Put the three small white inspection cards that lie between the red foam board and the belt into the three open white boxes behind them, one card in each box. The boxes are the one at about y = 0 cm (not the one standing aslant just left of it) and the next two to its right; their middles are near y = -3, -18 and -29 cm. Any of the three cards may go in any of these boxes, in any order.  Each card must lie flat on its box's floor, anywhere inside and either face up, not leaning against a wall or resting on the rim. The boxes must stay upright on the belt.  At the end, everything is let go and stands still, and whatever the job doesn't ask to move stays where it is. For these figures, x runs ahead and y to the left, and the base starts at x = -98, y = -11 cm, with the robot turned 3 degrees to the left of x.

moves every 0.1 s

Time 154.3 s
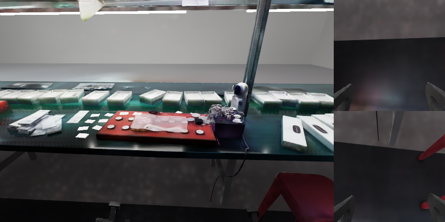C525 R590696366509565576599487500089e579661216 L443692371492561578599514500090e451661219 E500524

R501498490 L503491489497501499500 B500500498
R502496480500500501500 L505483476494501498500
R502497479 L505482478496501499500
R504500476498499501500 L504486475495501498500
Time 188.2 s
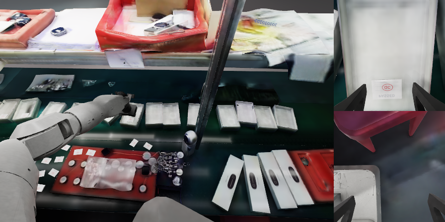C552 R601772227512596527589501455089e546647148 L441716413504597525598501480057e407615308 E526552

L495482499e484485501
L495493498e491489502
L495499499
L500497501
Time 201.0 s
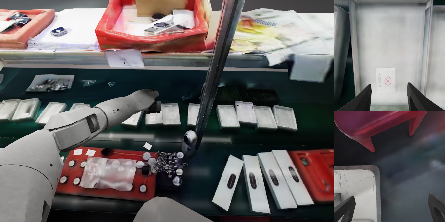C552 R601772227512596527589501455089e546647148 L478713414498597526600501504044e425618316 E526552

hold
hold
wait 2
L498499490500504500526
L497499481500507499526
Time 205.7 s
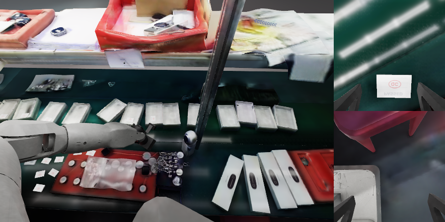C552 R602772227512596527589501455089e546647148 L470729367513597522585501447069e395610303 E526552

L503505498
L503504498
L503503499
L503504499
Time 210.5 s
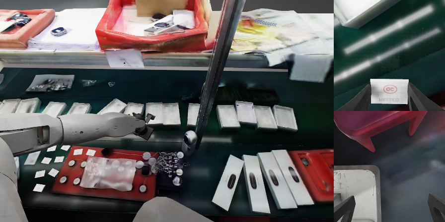C552 R602772227512596527589501455089e546647148 L470717375509597522589503454045e394606306 E526552

L533497527501488499500
L530498523501490498500
L529498523500490498500
L527499525500488499500
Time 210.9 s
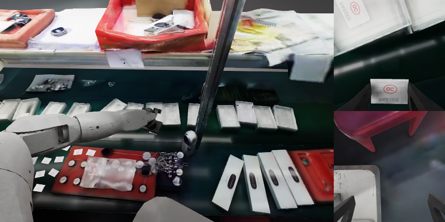C552 R602772227512596527589501455089e546647148 L481716384506597523595502469045e405613309 E526552

L523499526501488500500
L530497525501489499500
L533498525500488499500
L530498524500489499500
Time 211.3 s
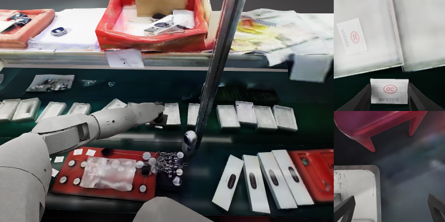C552 R602772227512596527589501455089e546647148 L489717395501597525599503485045e418618312 E526552

L530497525501489498500
L529497526501488499500
L524498524501489499500
L528497521500493498500
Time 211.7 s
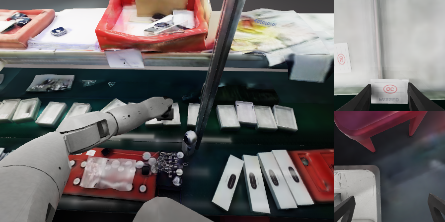C552 R602772227512596527589501455089e546647148 L498716404498597525600502501045e433621315 E526552

L527498521500495499500e538496513
L523502520e538495512
L521504519
L513510510
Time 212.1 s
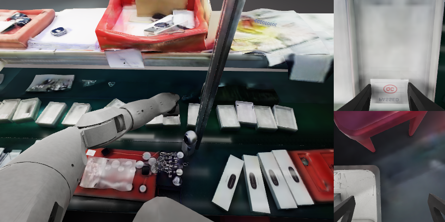C552 R601772227512596527589501455089e546647148 L506718412498597526600500505045e446621319 E526552

L506513504
L502512499
L499508500
L501502500500500500514
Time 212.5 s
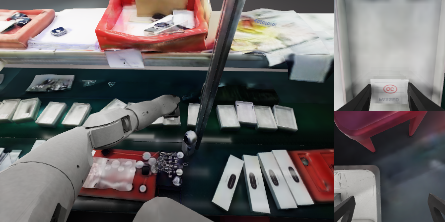C552 R601772227512596527589501455089e546647148 L506722412498597526600501505047e450621319 E526552

L502500500500500500513
L503499499500501500509
L503499499
L502499500
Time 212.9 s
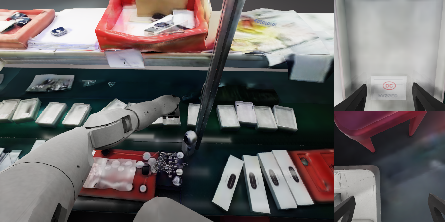C552 R601772227512596527589501455089e546647148 L506723412498597525600501504057e451621319 E526552

hold
L501489499
L501478499
L501470498
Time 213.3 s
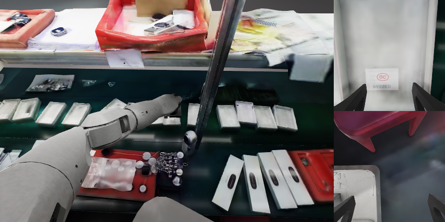C552 R601772227512596527589501455089e546647148 L508718410498597525600501503057e448621319 E526552

L495467499
L493470491
L495474483
L497480473
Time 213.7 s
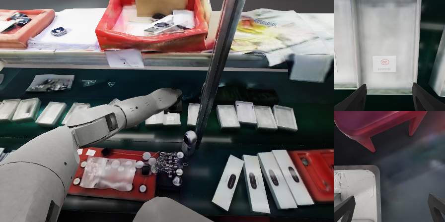C552 R601772227512596527589501455089e546647148 L508705407498597526600501504057e437619319 E526552

L497482470
L497485473e471486501
L496488479e474474511
L494488495
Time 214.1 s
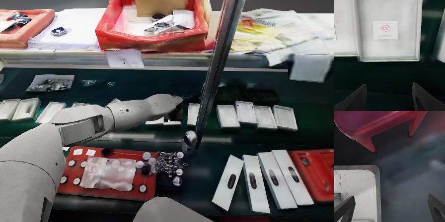C552 R602772227512596527589501455089e546647148 L508704393498597523600502502057e428615319 E526552

L496484510503498499500
L499488511502498499500
L498497502
hold
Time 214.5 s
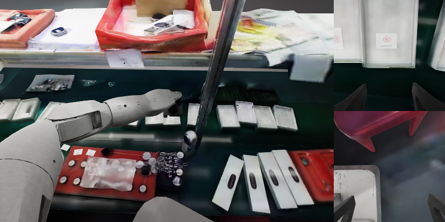C552 R602772227512596527589501455089e546647148 L508699397499597526600500504057e427613321 E526552

hold
hold
hold
hold
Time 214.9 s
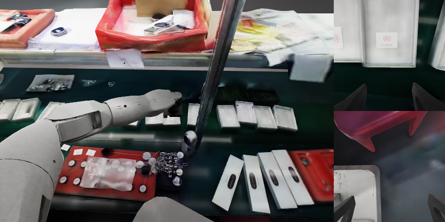C552 R602772227512596527589501455089e546647148 L508700397499597526600500504057e427613321 E526552

hold
hold
hold
hold
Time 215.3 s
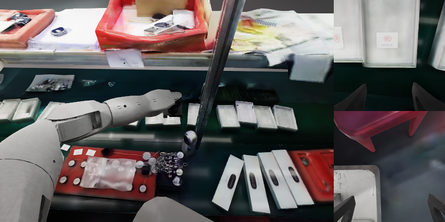C552 R602772227512596527589501455089e546647148 L507700397498597526600500504057e426613321 E526552

hold
hold
hold
hold
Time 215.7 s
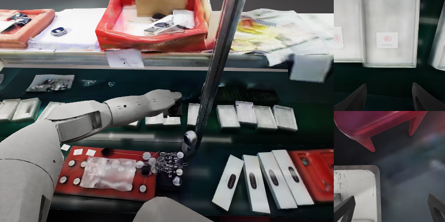C552 R602772227512596527589501455089e546647148 L507700397498597526600500504057e426613321 E526552

done
